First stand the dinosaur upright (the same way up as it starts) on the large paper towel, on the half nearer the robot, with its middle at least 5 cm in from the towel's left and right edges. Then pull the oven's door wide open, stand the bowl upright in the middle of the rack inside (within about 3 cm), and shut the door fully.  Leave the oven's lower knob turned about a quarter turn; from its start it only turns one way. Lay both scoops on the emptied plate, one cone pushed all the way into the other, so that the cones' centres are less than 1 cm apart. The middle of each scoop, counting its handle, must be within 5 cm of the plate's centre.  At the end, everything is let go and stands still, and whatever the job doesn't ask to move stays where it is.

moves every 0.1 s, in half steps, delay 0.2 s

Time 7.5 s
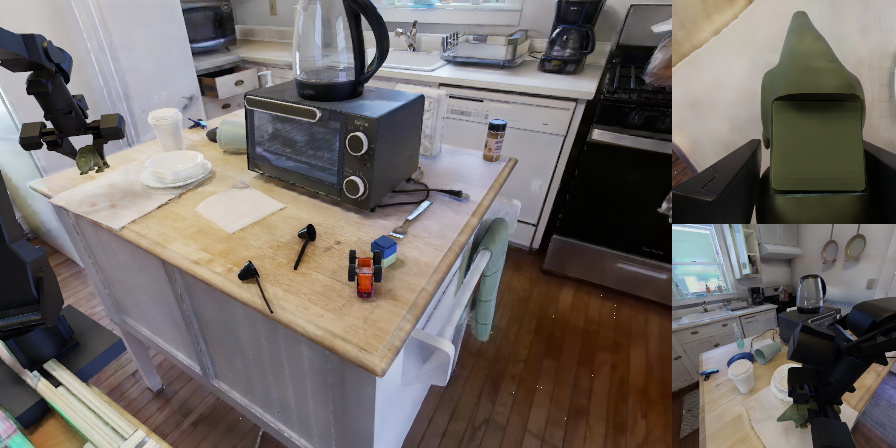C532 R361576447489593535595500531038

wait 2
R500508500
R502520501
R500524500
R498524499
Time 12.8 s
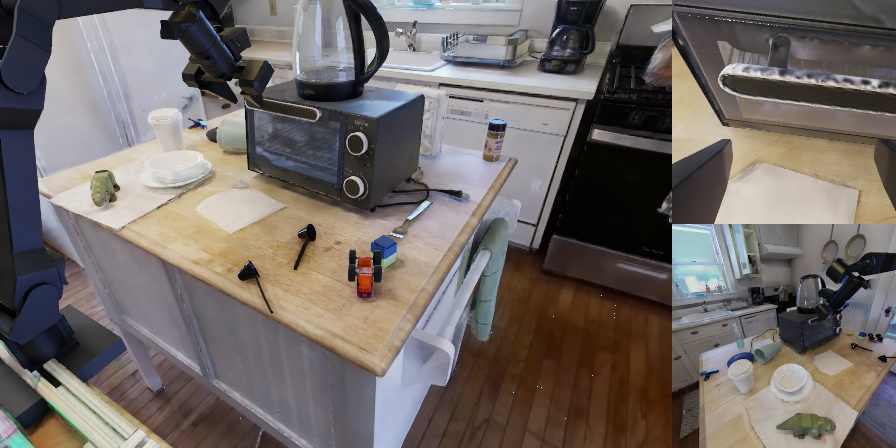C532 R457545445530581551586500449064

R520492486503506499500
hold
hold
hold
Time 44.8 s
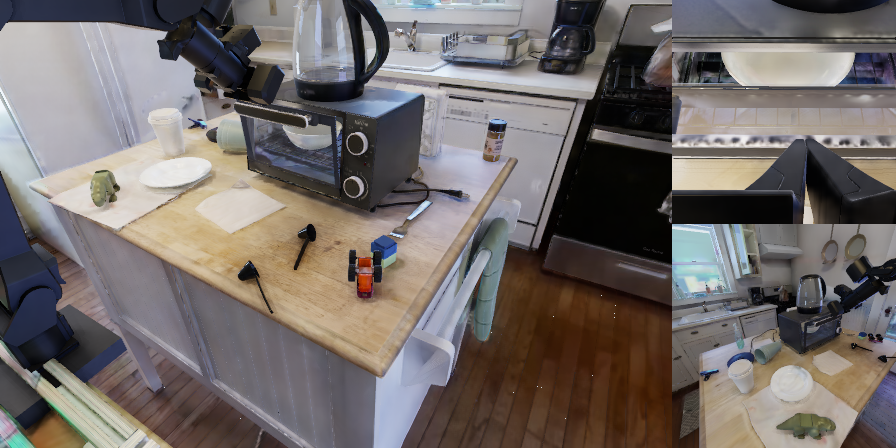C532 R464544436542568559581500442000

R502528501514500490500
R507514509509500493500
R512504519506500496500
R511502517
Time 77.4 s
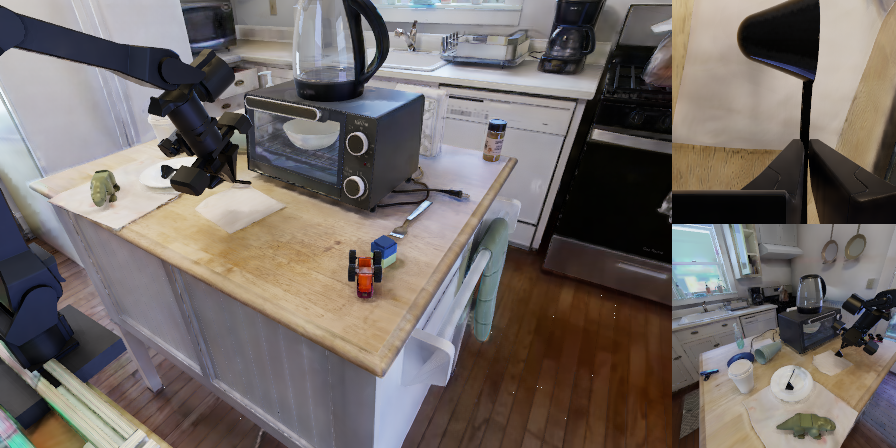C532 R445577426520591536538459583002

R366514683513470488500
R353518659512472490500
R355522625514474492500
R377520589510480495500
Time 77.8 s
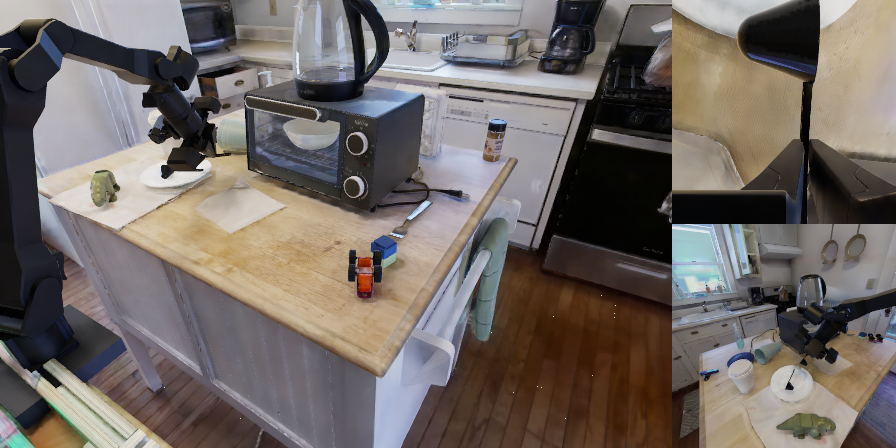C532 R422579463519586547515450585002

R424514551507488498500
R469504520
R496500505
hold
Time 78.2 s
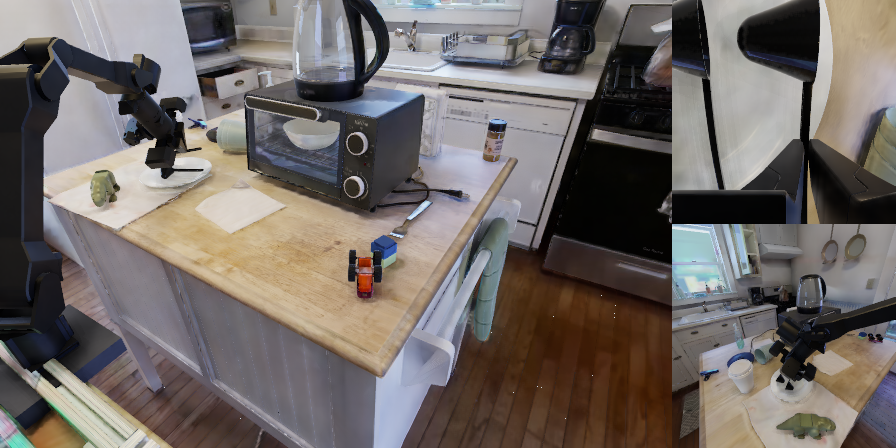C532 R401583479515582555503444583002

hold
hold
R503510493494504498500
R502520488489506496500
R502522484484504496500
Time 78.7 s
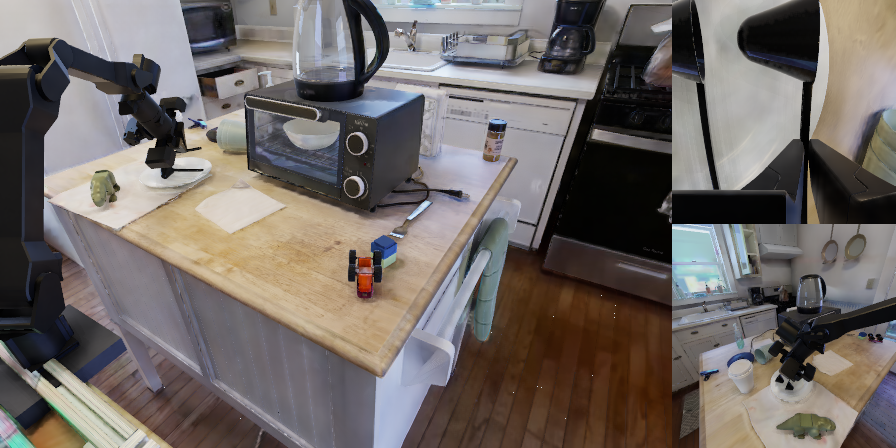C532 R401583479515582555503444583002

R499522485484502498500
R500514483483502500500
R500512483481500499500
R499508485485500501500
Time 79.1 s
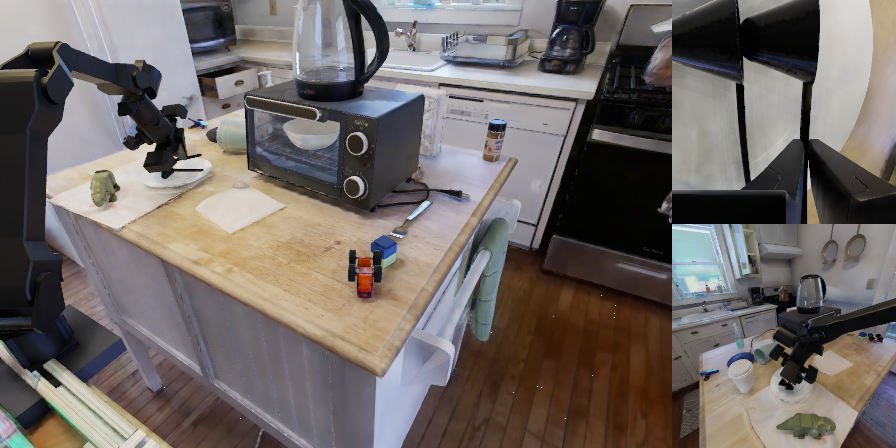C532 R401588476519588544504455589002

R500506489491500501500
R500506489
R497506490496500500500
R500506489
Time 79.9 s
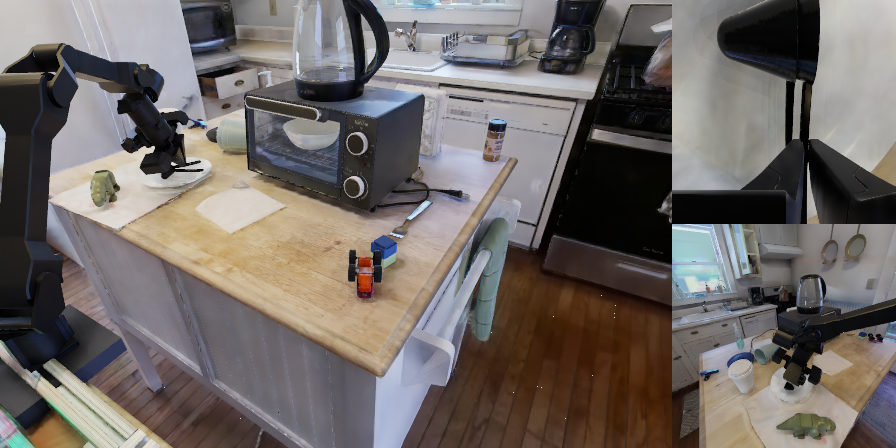C532 R401590472519592535505463593002

hold
R501502498500500500519
R501502498499500502519
R500500500499500502512
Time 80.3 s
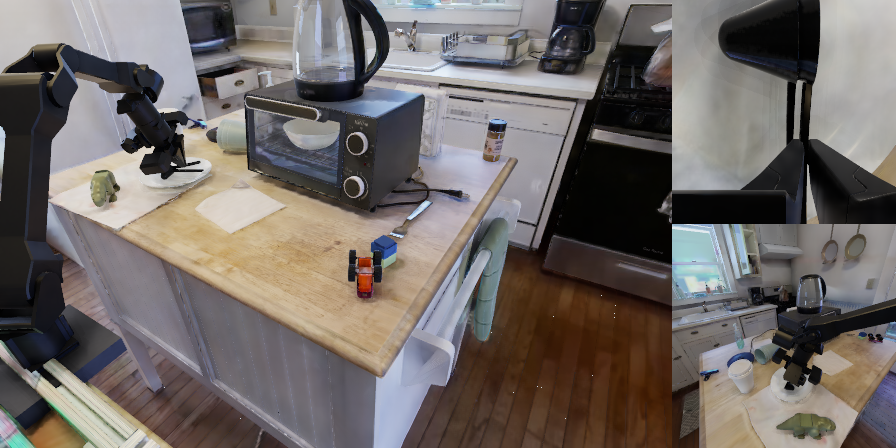C532 R401590471519592535504464593005

R499496502
hold
hold
hold
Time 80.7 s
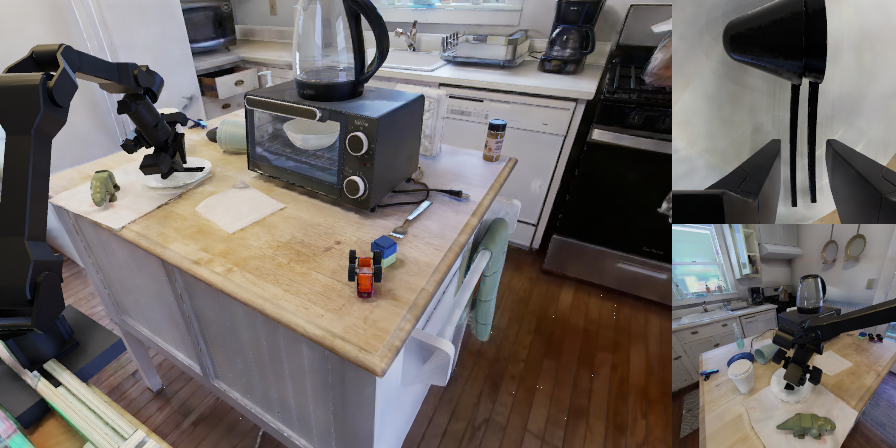C532 R401591471519592534505464593020

hold
R497490497
R496478492
R495474492
R493478491
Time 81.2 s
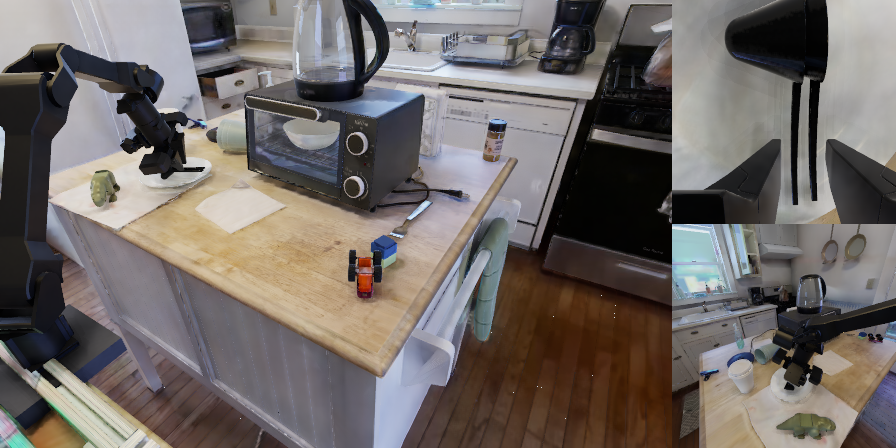C532 R401589471518592534505464593020

R495476492500498500505
R495476490500500500505
R495476490500500500513
R495476492500500500510
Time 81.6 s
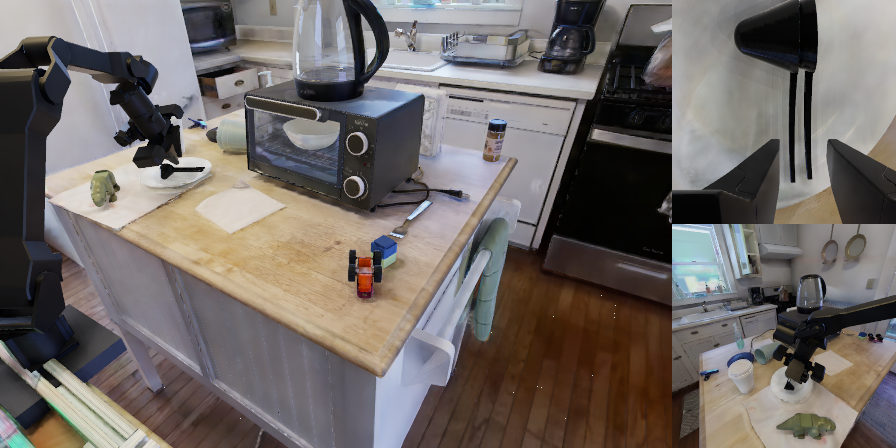C532 R400584469518592535505464593023

R496476492500500500517
R497476490500500500511
R495474490500500500518
R495476490500500500510
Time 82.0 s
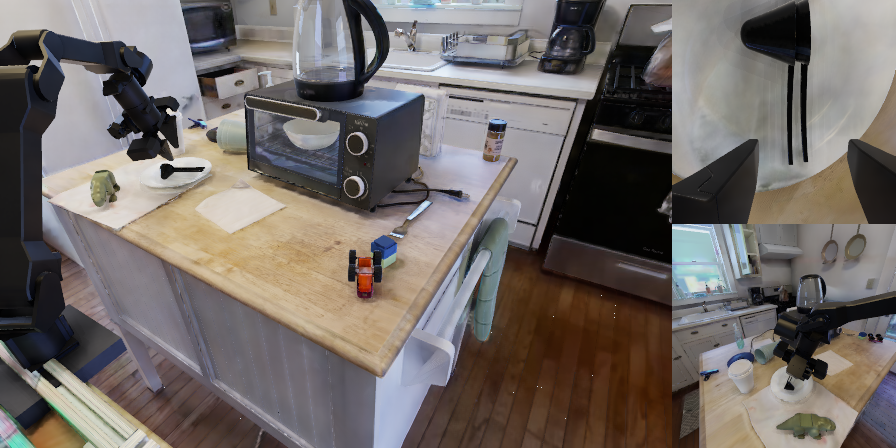C532 R399579467518592535504464593044

R496474492500500500518
R496476492500500500510
R498486495500500500506
R499496497
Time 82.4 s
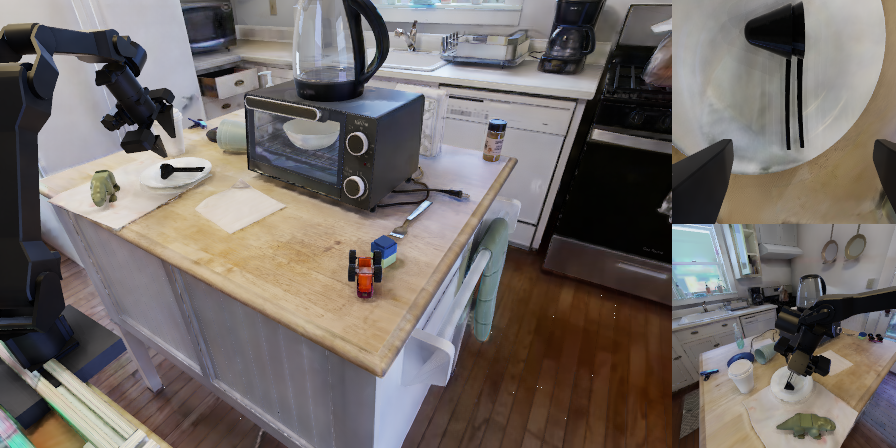C532 R398574466518592535504464593068

hold
hold
hold
hold
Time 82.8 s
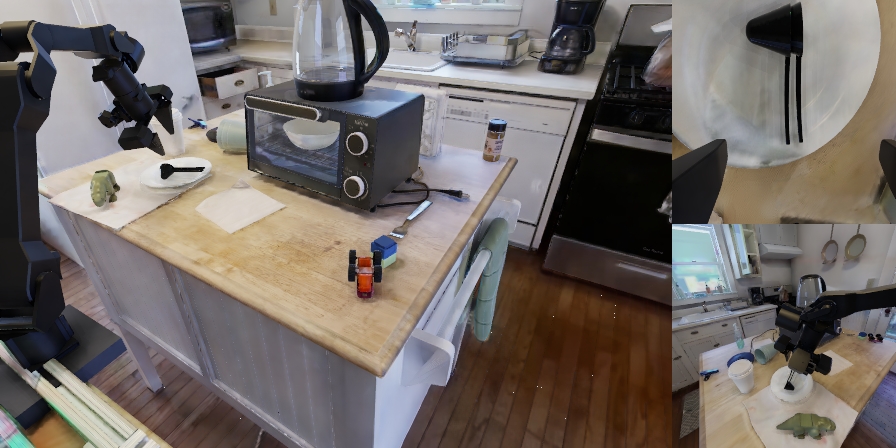C532 R398573465518592535504464593069

hold
hold
hold
hold
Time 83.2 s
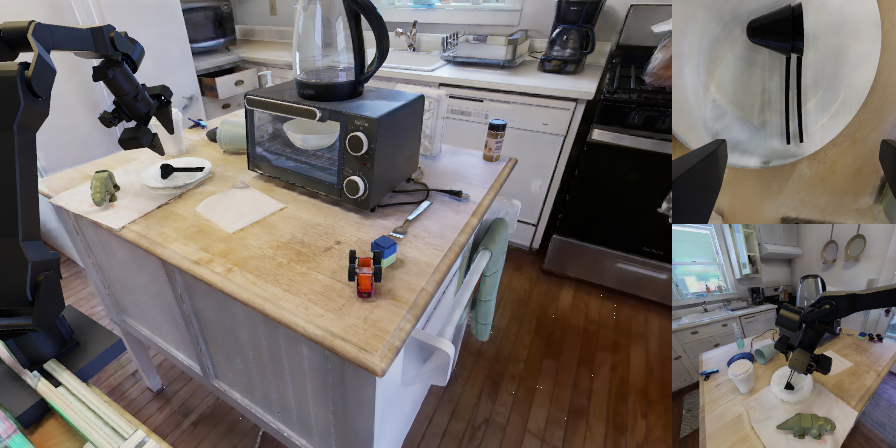C532 R398573465518592535504464593069

hold
hold
hold
hold
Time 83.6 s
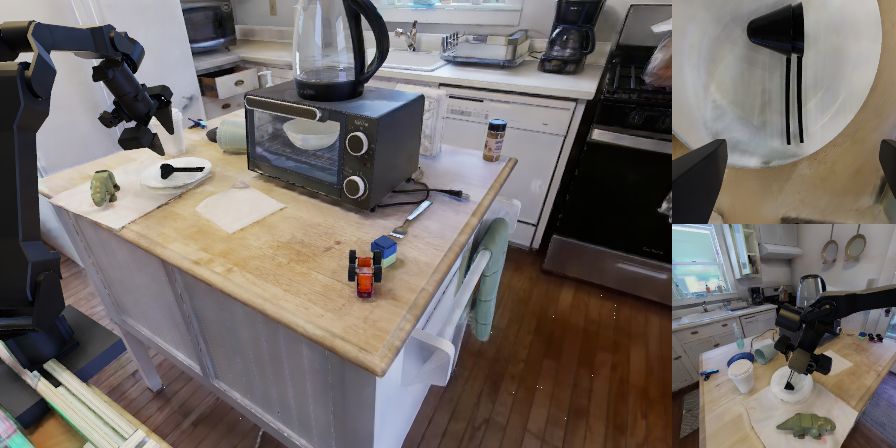C532 R398573465518592535504464593069

hold
hold
hold
hold
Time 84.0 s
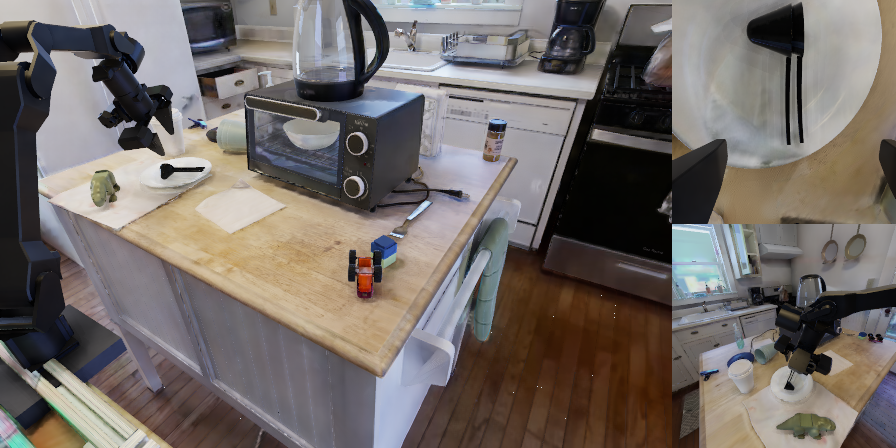C532 R398573465518592535504464593069

done
